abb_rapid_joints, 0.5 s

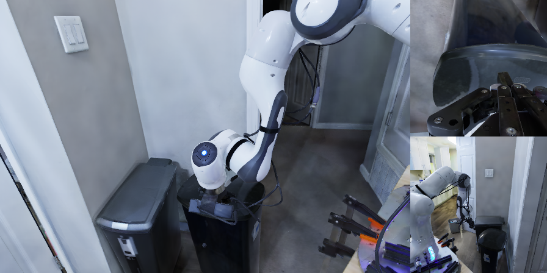R joints 6 57 14 -104 -82 144 147, 567 148 -117, 27 -36 -89, 84 54 4, 0. Camera 66 602 491, 69 -57 -44, -66 -75 -8
MoveAbsJ [6.3,57.3,13.8,-104.4,-81.6,143.7,146.8], vmax, fine, tool0;
g_MoveTo 0.0;

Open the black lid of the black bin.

MoveAbsJ [8.2,62.4,12.6,-98.3,-82.3,141.9,149.7], vmax, fine, tool0;
